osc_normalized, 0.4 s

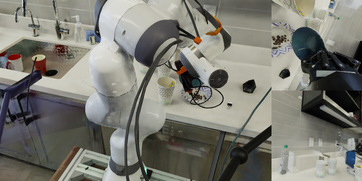R 489 -141 207, 89 35 -31, 14 43 89, 4. Camera -589 -246 790, 76 27 -58, 33 -94 -1

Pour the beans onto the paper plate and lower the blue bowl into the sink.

[0.000, 0.000, 0.000, 0.000, 0.000, 0.000, 1.00]
